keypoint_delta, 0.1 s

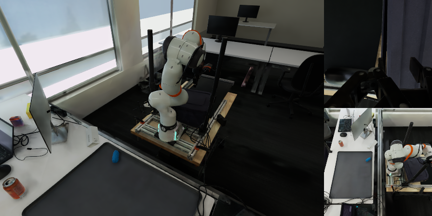R 283 677 1291, 0 100 -3, -38 -3 -92, 44. Camera 951, 0 58 82, 100 0 0

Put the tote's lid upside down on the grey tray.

R500511500500501502497499494
